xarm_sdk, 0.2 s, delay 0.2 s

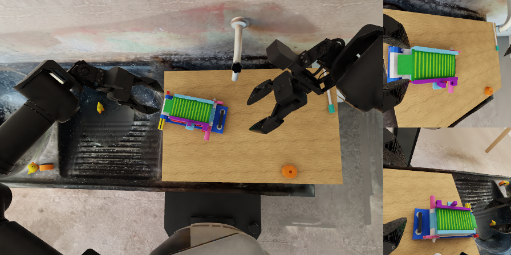R 389 -106 227, -35 62 -71, 89 -2 -46, 86. L 458 166 155, -13 -70 -71, -98 20 -2, 54. Camera 281 -5 890, 12 9 -99, 1 -100 -9
right.set_servo_cartesian([388.5, -105.9, 227.3, -147.1, -32.8, 69.3])
right.set_gripper_position(795)
left.set_servo_cartesian([457.9, 166.0, 155.4, -178.7, -45.1, -102.7])
left.set_gripper_position(494)

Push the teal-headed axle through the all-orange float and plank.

right.set_servo_cartesian([442.4, -129.6, 204.3, -168.2, -29.8, 84.4])
right.set_gripper_position(803)
left.set_servo_cartesian([456.9, 166.4, 154.0, -179.1, -45.1, -102.4])
left.set_gripper_position(498)
